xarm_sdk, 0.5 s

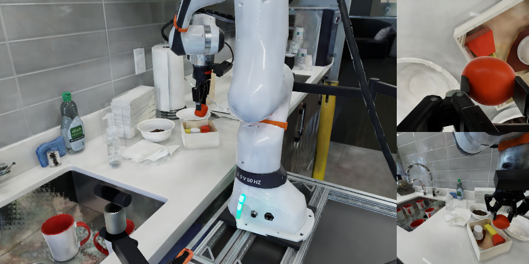R 374 -344 130, 4 -1 -100, -18 98 -2, 47. Camera -239 672 526, 48 -78 -39, -85 -52 0
arm.set_servo_cartesian([374.5, -343.7, 130.1, -178.9, 2.3, -169.4])
arm.set_gripper_position(455)

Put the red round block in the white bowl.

arm.set_servo_cartesian([424.0, -391.2, 127.4, -179.6, 0.4, -184.3])
arm.set_gripper_position(65)
